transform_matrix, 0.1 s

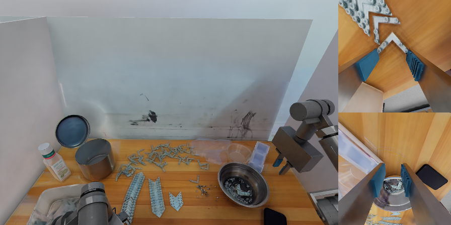R 444 -454 126, 1 0 -100, -99 -15 -1, 28. L 244 173 25, 0 0 -100, -66 -75 0, 49. Base. Camera 53 0 691, 81 -1 -59, 0 -100 1
right matrix: 0.146 -0.989 0.008 0.444 -0.989 -0.146 0.004 -0.454 -0.002 -0.008 -1.000 0.126; gripper: 0.028
left matrix: 0.751 -0.660 0.002 0.244 -0.660 -0.751 0.004 0.173 -0.001 -0.004 -1.000 0.025; gripper: 0.049
base: 0.000 0.000 0.000

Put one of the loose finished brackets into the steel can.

right matrix: 0.147 -0.989 0.009 0.444 -0.989 -0.147 0.004 -0.454 -0.002 -0.010 -1.000 0.126
left matrix: 0.752 -0.660 0.000 0.243 -0.660 -0.752 0.002 0.172 -0.001 -0.001 -1.000 0.037; gripper: 0.006
